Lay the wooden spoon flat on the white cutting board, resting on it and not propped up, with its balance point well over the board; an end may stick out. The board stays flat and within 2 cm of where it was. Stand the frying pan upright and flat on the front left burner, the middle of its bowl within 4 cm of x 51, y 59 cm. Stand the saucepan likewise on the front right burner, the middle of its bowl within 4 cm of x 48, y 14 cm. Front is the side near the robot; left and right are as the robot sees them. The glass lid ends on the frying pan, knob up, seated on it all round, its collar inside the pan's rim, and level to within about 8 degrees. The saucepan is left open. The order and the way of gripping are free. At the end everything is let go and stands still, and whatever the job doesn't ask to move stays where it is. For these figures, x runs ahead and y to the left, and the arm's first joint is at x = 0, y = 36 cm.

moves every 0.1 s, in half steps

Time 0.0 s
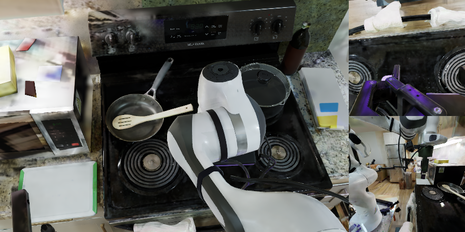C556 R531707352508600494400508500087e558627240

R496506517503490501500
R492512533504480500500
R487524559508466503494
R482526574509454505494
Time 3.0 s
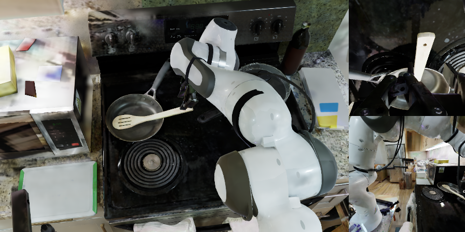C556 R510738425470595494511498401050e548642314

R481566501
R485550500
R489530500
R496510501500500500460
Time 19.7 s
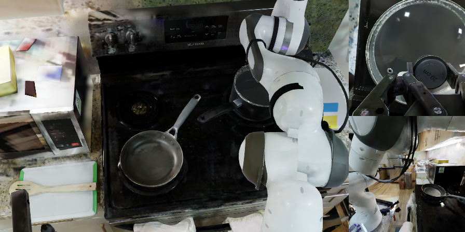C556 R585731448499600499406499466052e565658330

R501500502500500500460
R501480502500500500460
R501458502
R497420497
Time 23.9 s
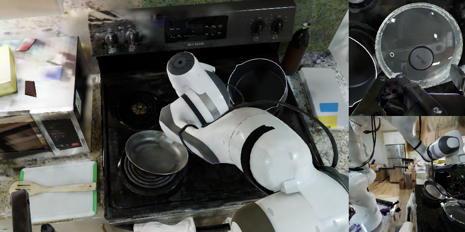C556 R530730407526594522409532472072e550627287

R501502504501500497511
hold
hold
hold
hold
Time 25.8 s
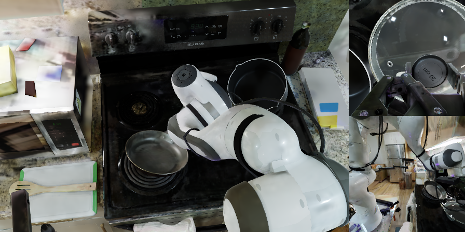C556 R534745412528593523410534471054e549631296

R500500500501500502460
R499500498501500502460
R499500498500500500460
R499500498500500500460
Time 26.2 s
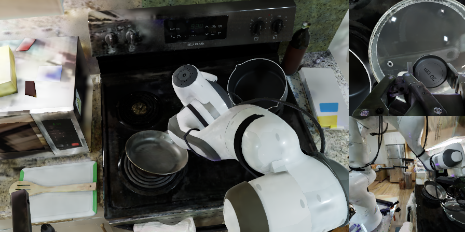C556 R534745412527593523410533472052e549630295

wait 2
R499486498495500504490
R499470498493500509490
R500456500489500511490
R499450503491498510490
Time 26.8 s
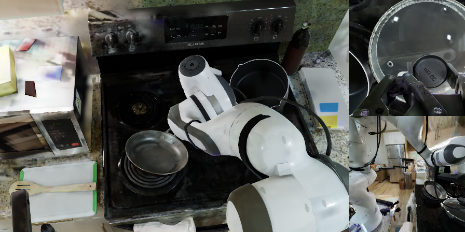C556 R534739412521596518408526470052e550630294

R496452501491498510490
R498456501491500510490
R499460498489500511490
R496458501489500511490
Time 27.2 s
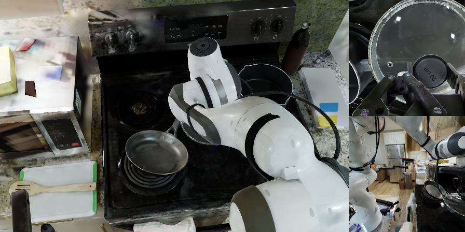C556 R534731412514598511407517469052e551629292

R498456501491500510490
R498452501491500510490
R498452501491500510490
R501452502491500510490
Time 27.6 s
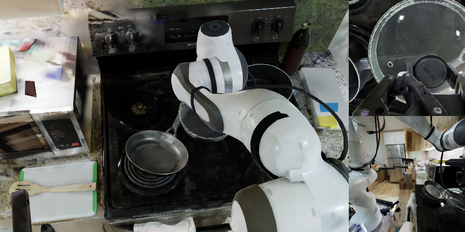C556 R533723411506600505405507468052e552629293

R501458502493500509490
R500464504493500509490
R500478504495498504490
R500488504
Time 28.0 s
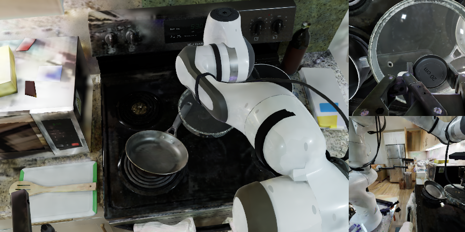C556 R533717411501600501405501468052e553629293

R501496502
R501496504
R501494504
R501496504
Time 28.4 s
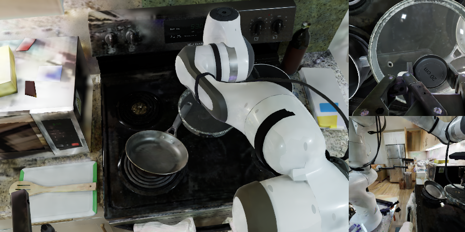C556 R533717412501600501405501467052e552629293

hold
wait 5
R485500489
R469498476
R442498456
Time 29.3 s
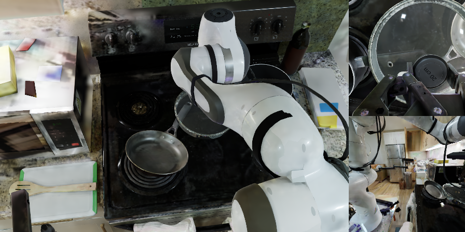C556 R528717409501600500406501467052e552629292

R431498446
R421500441
R420502439
R418500440
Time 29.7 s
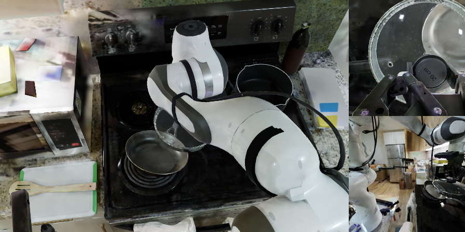C556 R511717397501600500406501467052e550627285

R417500438
R418500440
R420500439501502502490
R430514448
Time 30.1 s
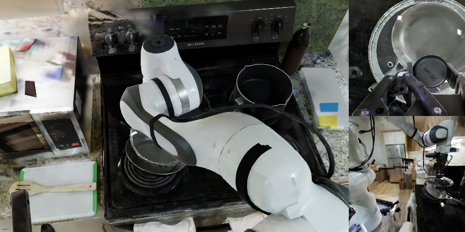C556 R494717384501600500405501468052e549626280

R442530456
R470548478
R488554492
R501552502
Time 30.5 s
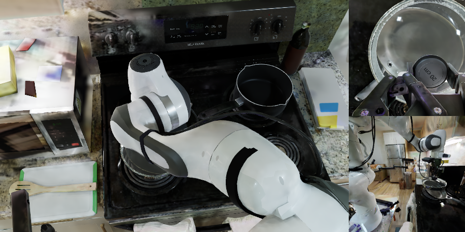C556 R488726379501600500405501468052e547626280

R501550502
R502542499
R501538502
R501520502
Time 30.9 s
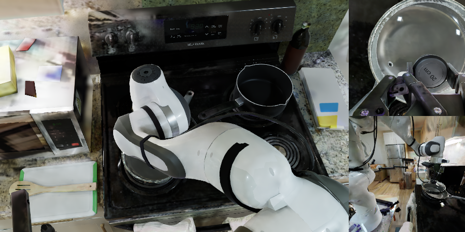C556 R488734379501600500405501468052e546626282

R501506502
hold
hold
hold
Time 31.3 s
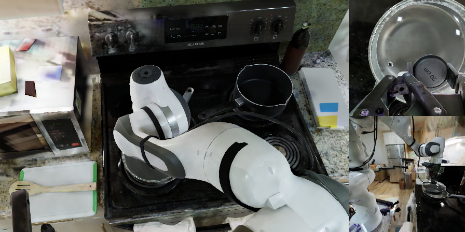C556 R488734380501600500405501468052e546627283

hold
hold
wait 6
R506504515
R511506528
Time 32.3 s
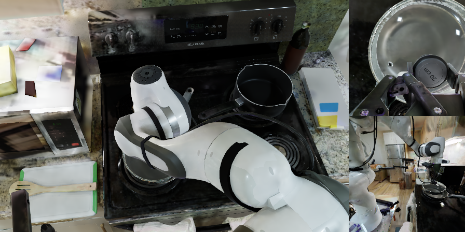C556 R489735381501600501405501468052e546627283

R510520524
R500530511498498501490
R495530498
R498524501
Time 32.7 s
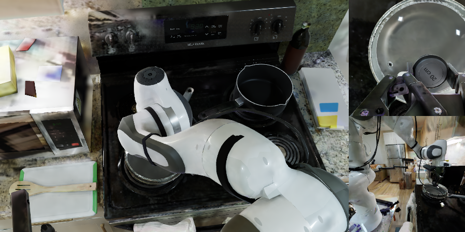C556 R489740383500600500405501467052e545628286

R501512502
R500506500
hold
hold
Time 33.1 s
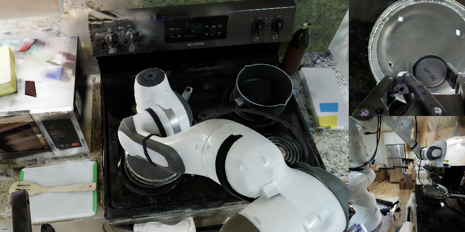C556 R489741383500600500405500467052e545628287

R501502502500500500523
R501502502500500500523
R501502502500500500523
R500502500497500499517
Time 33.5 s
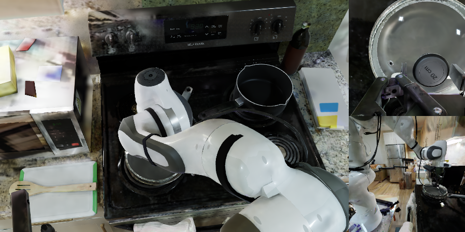C556 R489740383500600500405500468072e545628287

R499504498497500499508
hold
hold
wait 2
R500480500
